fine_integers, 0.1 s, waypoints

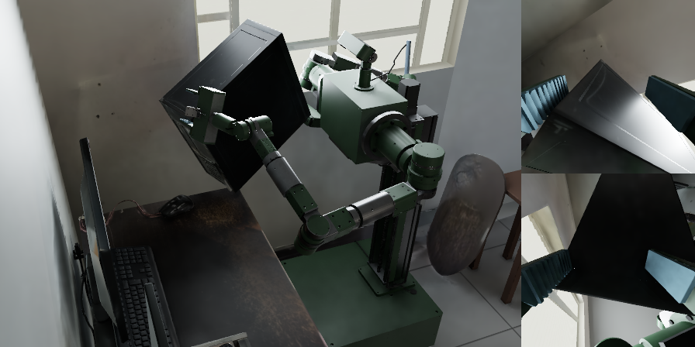R 115 -366 174, 91 26 34, -23 97 -10, 86. L 565 -77 423, 30 -94 -14, -33 -24 91, 86. Camera 871 1411 1201, -28 -78 -56, -94 34 0
11457,-36567,17449,-2330,12043,1453,8600,56475,-7675,42275,17392,-793,5179,8600

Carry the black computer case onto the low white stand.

10895,-37063,17779,-2270,11887,1145,8571,56413,-9650,42688,17265,-862,4994,8599
